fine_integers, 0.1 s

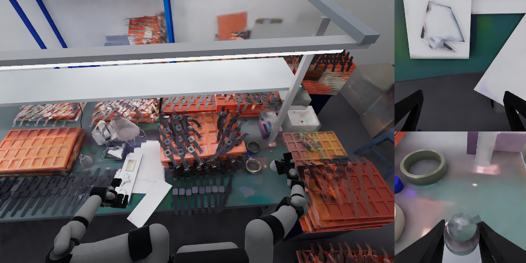R 559 -513 76, 86 14 -48, 16 -99 0, 35. L 338 448 118, 19 -2 -98, -13 -99 -1, 88. Camera -47 31 1179, 63 -3 -78, -6 -100 -1
55870,-51298,7644,-26301,-2100,-15525,3460,33816,44806,11837,31152,-2040,2928,8805

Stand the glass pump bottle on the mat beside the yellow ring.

56053,-51303,7440,-26288,-2157,-15560,2825,33825,44823,11850,31153,-2040,2929,9000
